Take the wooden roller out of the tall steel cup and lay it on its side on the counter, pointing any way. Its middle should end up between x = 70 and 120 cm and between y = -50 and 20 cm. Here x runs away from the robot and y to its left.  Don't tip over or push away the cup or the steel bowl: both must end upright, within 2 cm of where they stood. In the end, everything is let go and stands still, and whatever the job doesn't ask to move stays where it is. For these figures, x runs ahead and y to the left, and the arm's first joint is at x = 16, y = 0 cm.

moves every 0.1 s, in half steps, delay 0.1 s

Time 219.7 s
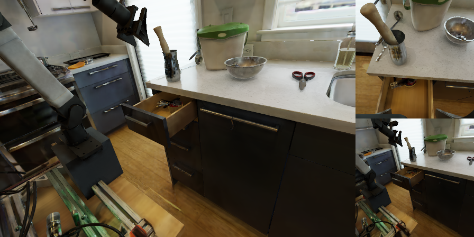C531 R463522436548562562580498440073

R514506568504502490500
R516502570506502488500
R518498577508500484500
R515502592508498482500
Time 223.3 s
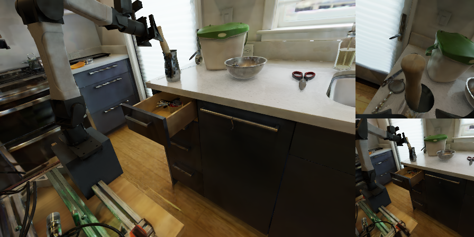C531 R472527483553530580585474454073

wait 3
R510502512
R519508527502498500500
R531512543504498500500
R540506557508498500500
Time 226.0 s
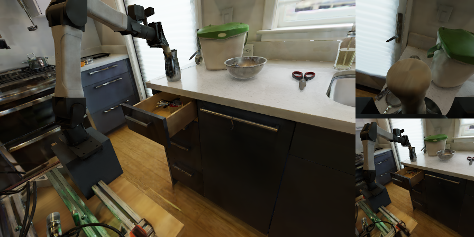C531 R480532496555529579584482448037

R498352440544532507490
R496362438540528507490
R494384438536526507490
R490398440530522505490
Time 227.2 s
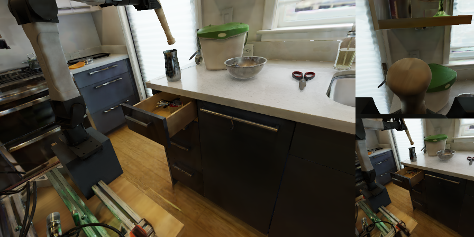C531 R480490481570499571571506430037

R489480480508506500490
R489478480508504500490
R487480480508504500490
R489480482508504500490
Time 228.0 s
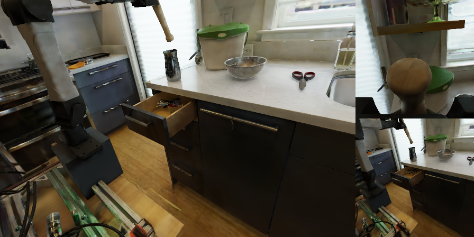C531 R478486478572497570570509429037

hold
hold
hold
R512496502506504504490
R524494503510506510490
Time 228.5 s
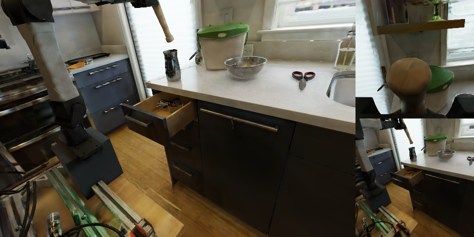C531 R478487478572497570569509429037

R540494507517512518490
R552490511521514525490
R572498512525520533490
R578516514523520539490
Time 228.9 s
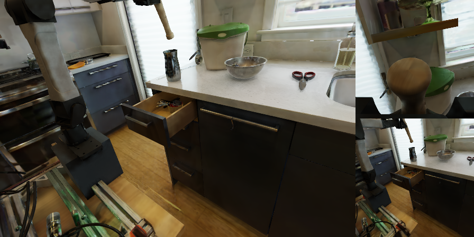C531 R482483479575495566565522428037

R580538514521522545490
R578554514519520549490
R574568514519520551490
R572572510519520553490
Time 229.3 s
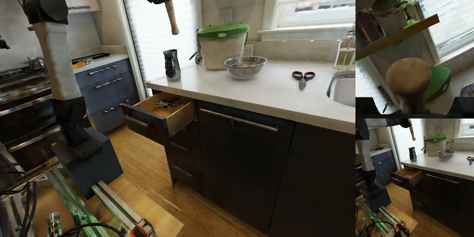C531 R493483480582499557552544427037

R570578508519520553490
R568580506518520555490
R564588502518520555490
R562596500516520556490
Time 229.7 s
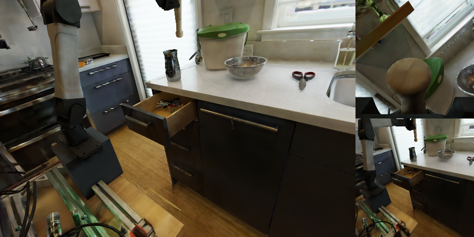C531 R503490481586511550533563429037

R556604496516520556490
R552608495514520556490
R544614493514518558490
R538616493514516558490
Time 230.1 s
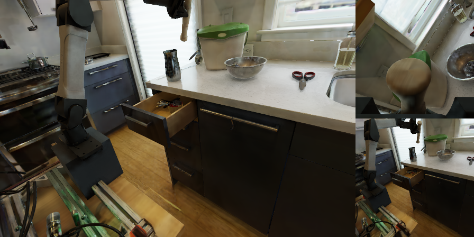C531 R513500479587526542509575435037

R532620489516514560490
R528622489516512560490
R522624489516510562490
R518624491516510562490
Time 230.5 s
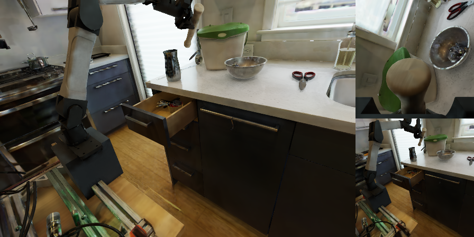C531 R519513476583542536484580442037

R512624488516510562490
R508624488516510562490
R500594494511504548490
R498594492511504550490
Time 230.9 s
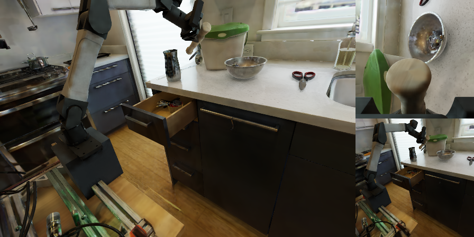C531 R523528473574558534461578451037

R498596490513506552490
R496578494511504544490
R496594488511506548490
R496604486511506552490
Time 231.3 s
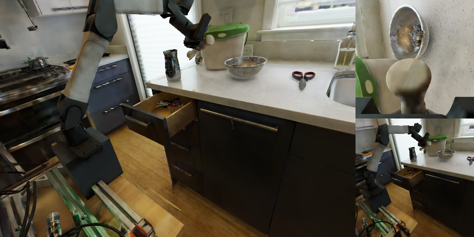C531 R525537471565568535446573459037

R492588492509504544490
R490602488509504550490
R488606486510506554490
R486588490509504546490
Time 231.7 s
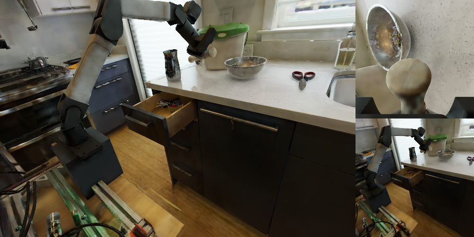C531 R526547468555576536433565465037

R486596488509506550490
R484598488511506552490
R484584494509504546490
R482586492509504546490
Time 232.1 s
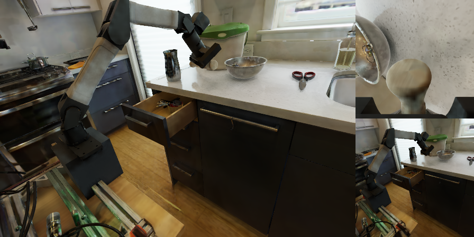C531 R527558466543582538421555472037

R480580493507504544490
R480572495507504542490
R480558497505502536490
R478554495503500534490
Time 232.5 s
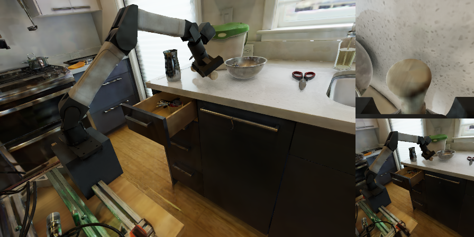C531 R527567465533586539414544476037

R476550495503500532490
R478550495503500530490
R478552493501500530490
R478550493501500528490
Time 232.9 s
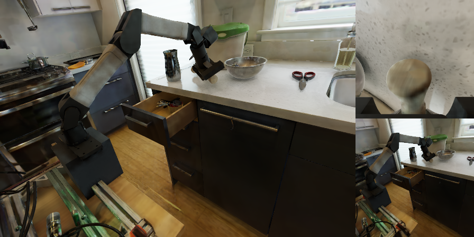C531 R527570465528587540411539478036

R478550493501500528490
R478548493501500528490
R478546493501500528490
R478542493499500524490
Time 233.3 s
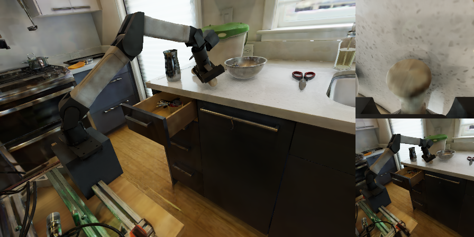C531 R527573465525588540409536479036

R478536491499500522490
R478534491499498520490
R478534493499498520490
R478534491499498520490
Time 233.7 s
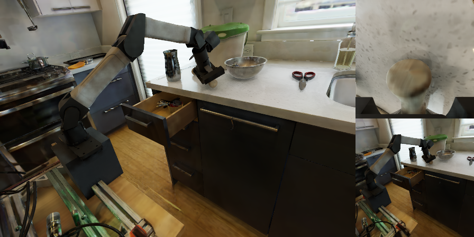C531 R527573465524588541408534480036

R480530491497498518490
R482526492496498514490
R484524492494498512490
R484524492494498510490
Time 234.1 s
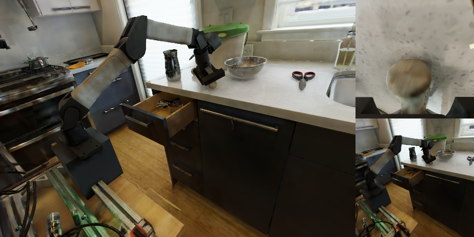C531 R526574465520588542407530480036

R486524492494500508490
R486522492494500506490
R486522494494500506490
R488522494494500506490
R488522494494500506490
R488522492494500506490
R490520492494500506490
R490520492494500506490
R490520492496500506490
R492520492496500504490
R492518492496500504490
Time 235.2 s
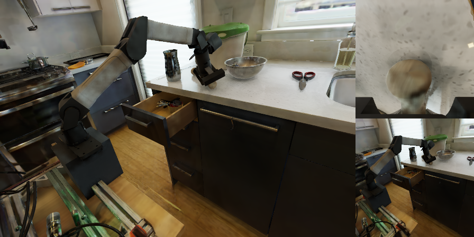C531 R526574465518588543406529480036

R492518494494500504490
R494518492494500504490
R494518490494500504490
R494518490494500504490
R494516492494500504490
R494516492494502504490
R494516492494502504490
R494516492494502504490
R494516492494500504490
R494516492494500504490
R498506496496500502523
R500496500500500500523
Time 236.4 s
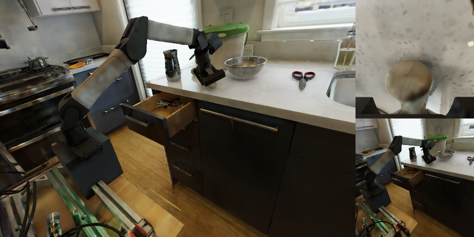C531 R526574465518588544406529480037

R500496500500500500523
R500500500500500500505
R500500500500500500500
hold
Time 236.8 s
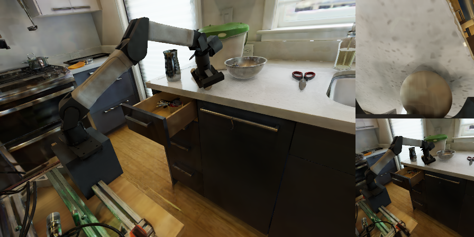C531 R525577464514590542405524481057

hold
R500490500500500498517
R498480500502498496517
R494456500504498492511
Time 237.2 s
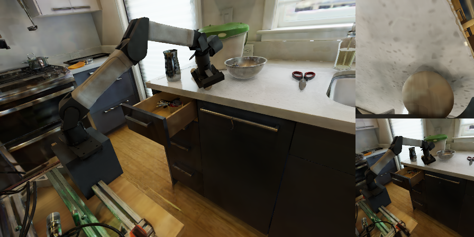C531 R526576464516589542405525483067

R484436498504494492500
R484400498506494486500
R490362504511492476500
R496326508517492468500
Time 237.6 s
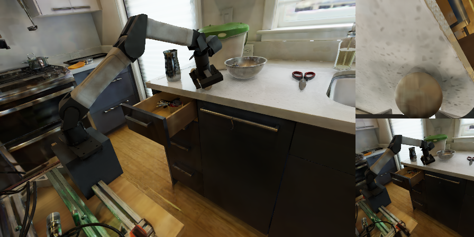C531 R523577461513590541404521483072

R513326520521492463500
R535326533527494457500
R545336539529496455500
R547350539527496457500
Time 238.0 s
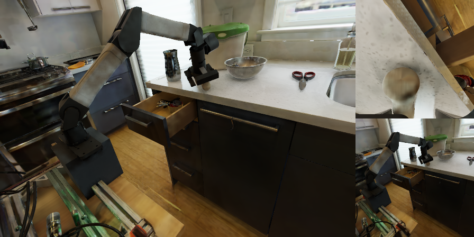C531 R517573458509593537403517481072

R545354539527496459500
R547352541527496457500
R547356539527496459500
R547366537527498461500
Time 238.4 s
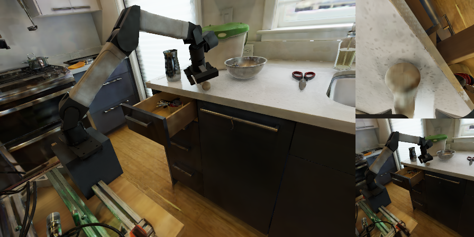C531 R517570459510592538404519480072

R543354531527498459500
R531366521525500465500
R522382515521498471500
R516416512515500478500
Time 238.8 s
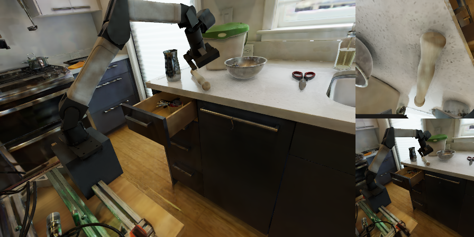C531 R521550461524585547408536482072

R514448510510500486500
R512476508506500492500
R512490508506500494500
R510496508504500496500
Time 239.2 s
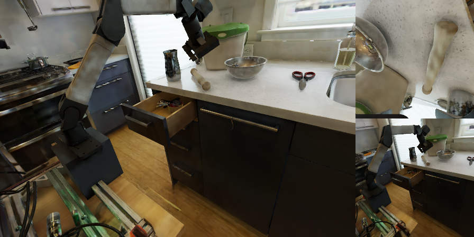C531 R522541462529582550411542483072

R510498508504500496500
R510498508504500496500
R510498508504500496500
R510498508504500496500
R508498506
R506500506
R504502504
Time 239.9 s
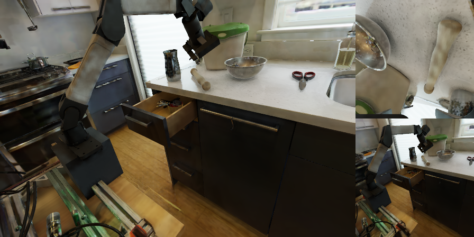C531 R523540463531580551412544484072

R502506502
R500506502
R500506500
R498508500
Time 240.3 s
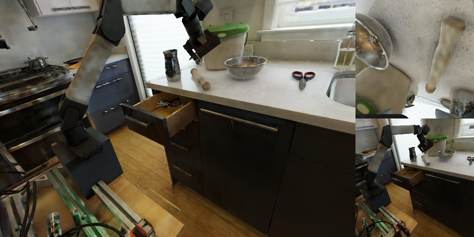C531 R523540463532580551412545484072

R498508500
R498506500
R498506500
R498506500
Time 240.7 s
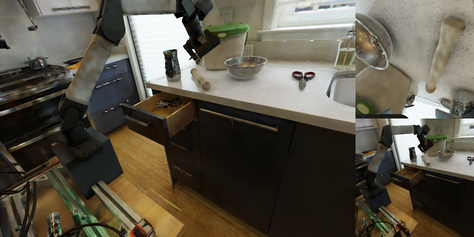C531 R523540463532580551412545484072

R498506500
R498506500
R498506500
R498506500
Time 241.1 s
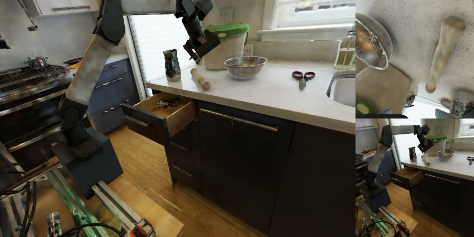C531 R523540463532580552412545484072

R500506500
R500506500
R500506500
R500506500
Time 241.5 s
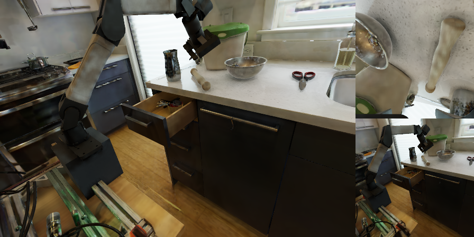C531 R523540463531580552412545484072

R500506500
R500506500
done
